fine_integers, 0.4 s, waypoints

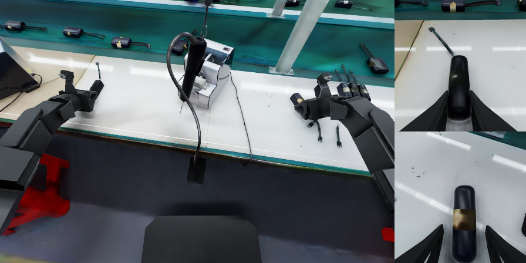R 625 -372 18, 64 19 -74, 28 -96 0, 54. L 686 429 17, 86 -15 -49, -17 -99 0, 27. Base. Camera 221 25 533, 50 0 -87, 0 -100 0
62453,-37177,1841,-28153,-3953,-10790,5350,68596,42863,1680,26300,-2214,15362,2723,0,0,0

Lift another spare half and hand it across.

62453,-37177,1841,-28148,-3959,-10807,1374,68581,42695,1507,26362,-2246,15244,6736,-1,1,7
